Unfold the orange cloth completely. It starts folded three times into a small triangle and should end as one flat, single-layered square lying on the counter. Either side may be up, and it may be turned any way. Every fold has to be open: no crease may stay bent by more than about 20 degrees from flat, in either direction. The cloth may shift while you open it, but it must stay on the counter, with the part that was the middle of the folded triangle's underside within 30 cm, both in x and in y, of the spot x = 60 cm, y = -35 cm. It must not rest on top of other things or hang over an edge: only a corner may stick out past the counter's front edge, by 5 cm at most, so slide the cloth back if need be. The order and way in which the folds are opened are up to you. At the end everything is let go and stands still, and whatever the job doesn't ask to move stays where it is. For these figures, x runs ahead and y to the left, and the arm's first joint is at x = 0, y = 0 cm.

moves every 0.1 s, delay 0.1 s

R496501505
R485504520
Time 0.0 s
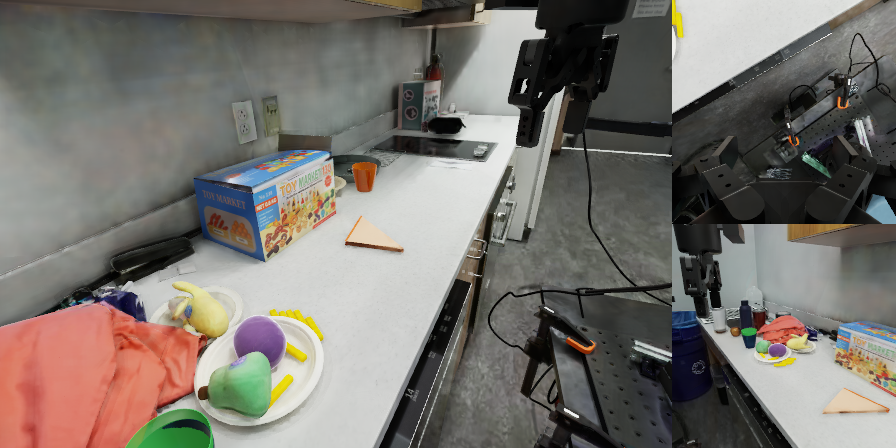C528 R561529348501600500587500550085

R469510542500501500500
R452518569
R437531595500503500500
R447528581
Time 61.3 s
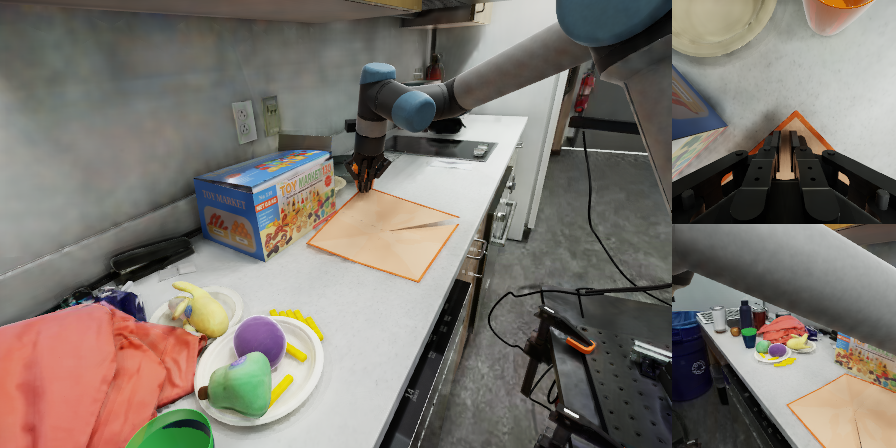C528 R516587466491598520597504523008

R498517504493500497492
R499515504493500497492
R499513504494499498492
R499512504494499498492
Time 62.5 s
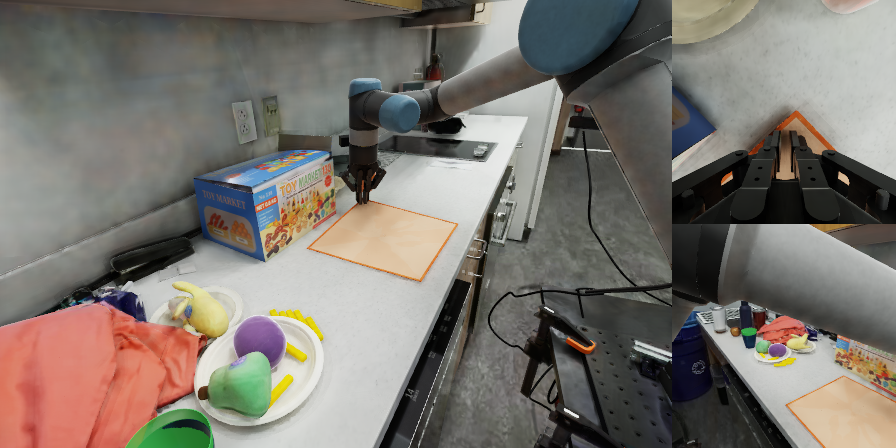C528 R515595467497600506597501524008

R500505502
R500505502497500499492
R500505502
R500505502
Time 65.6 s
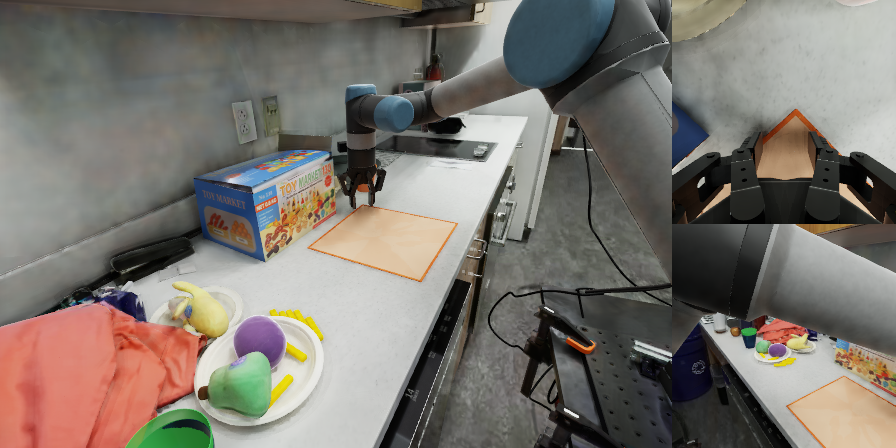C528 R515598468500600499597500524048

R500473500501500500529
R501471500501500500515
R501472500
R502472499501500500509
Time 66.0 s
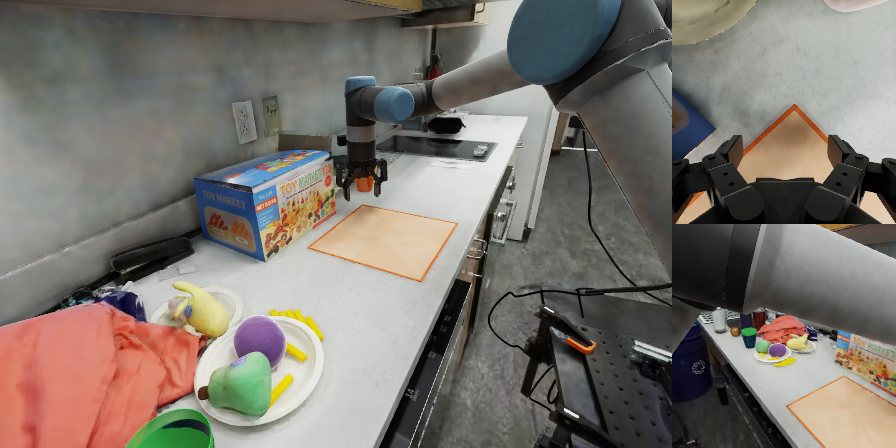C528 R515593468500600499597500524076

R503472498501500500509
R504471497501500500509
R505471497501500500509
R506471497
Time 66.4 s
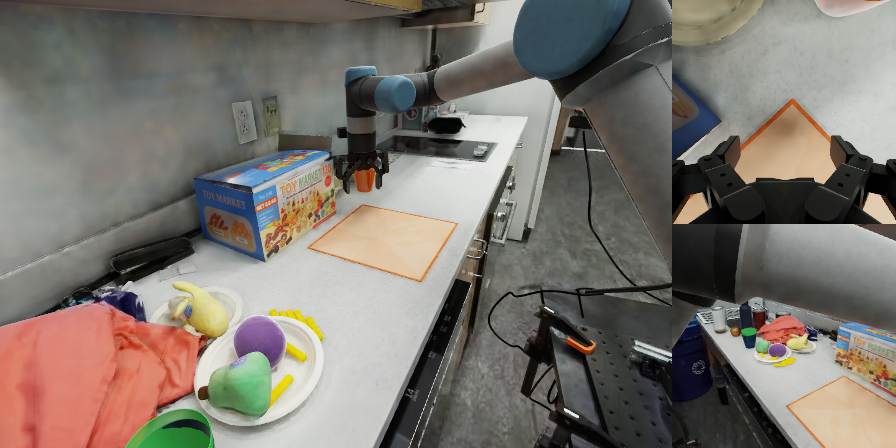C528 R516587467501600499597500524085

R506471497
R507470497
R506472498
R505478498
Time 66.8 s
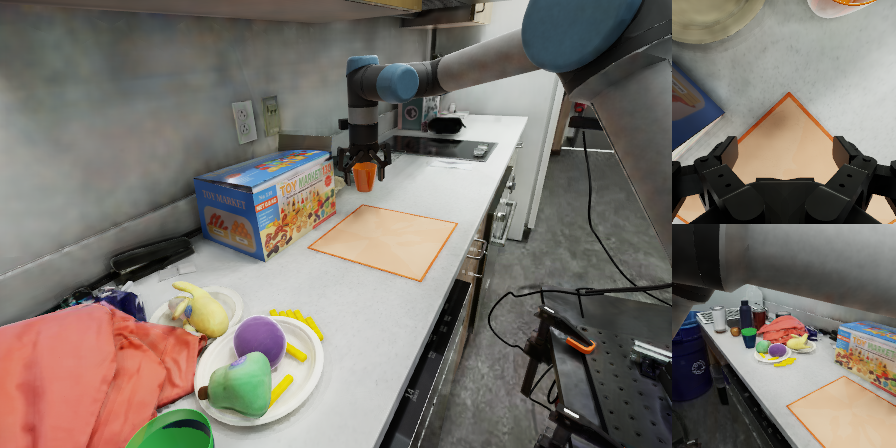C528 R517582466501600499597500524085

R504484499
R503489500
R502492500
R502493501
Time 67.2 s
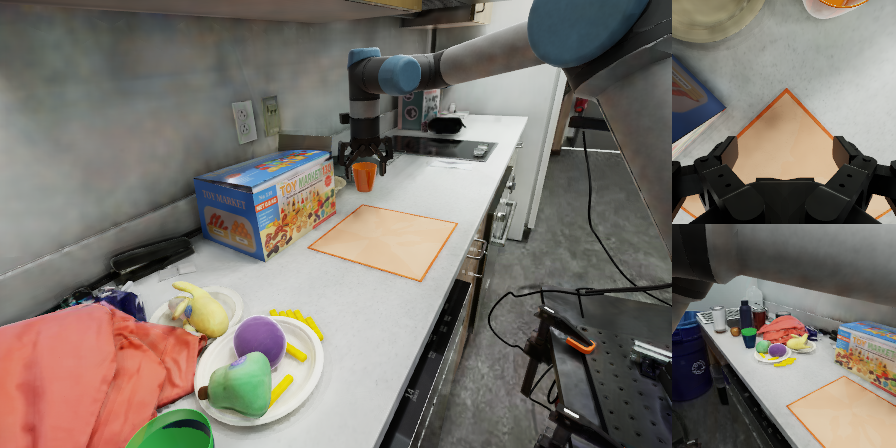C528 R517579466501600499597500524085

R501494501
R501496501
R500498500
hold
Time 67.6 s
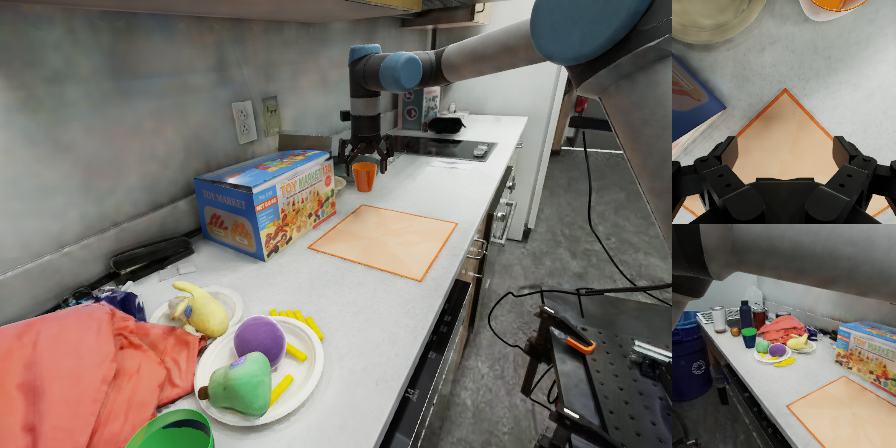C528 R518578466501600500597500524085

hold
hold
hold
hold
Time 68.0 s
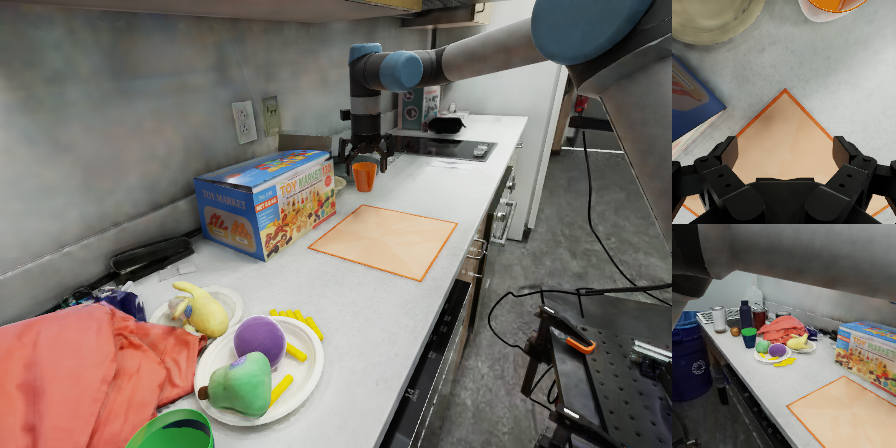C528 R518577466500600500597500524085

hold
hold
hold
hold
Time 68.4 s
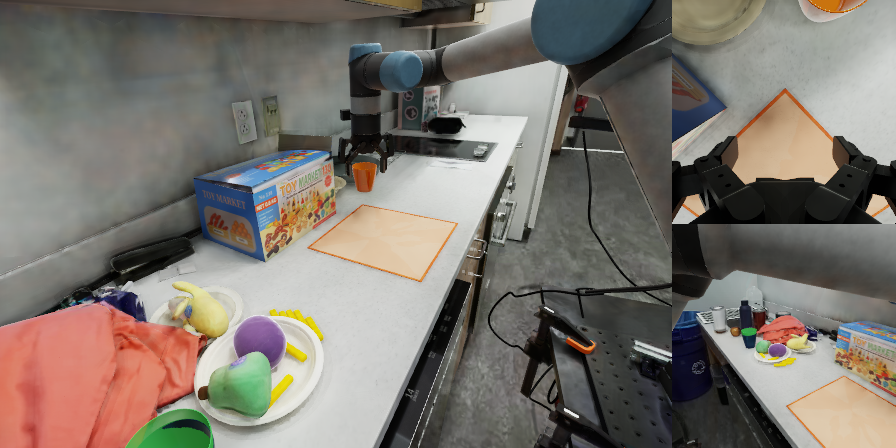C528 R518577466500600500597500524085

hold
hold
hold
hold
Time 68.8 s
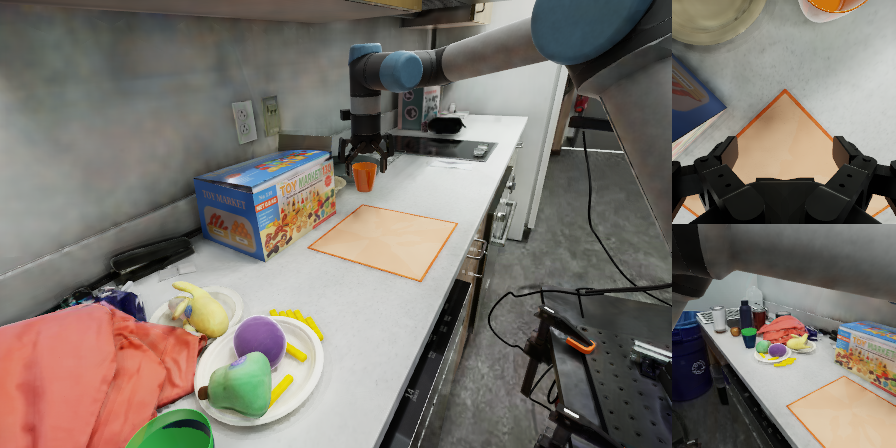C528 R518577466500600500597500524085

done
